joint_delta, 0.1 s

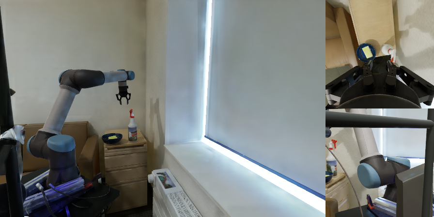R joints -176 -61 54 -86 -93 -31, 697 177 372, 5 -5 -100, 58 -81 7, 48. Camera -476 -811 530, 89 44 -14, 45 -89 1

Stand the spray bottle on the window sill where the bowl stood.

R468563427529518539501
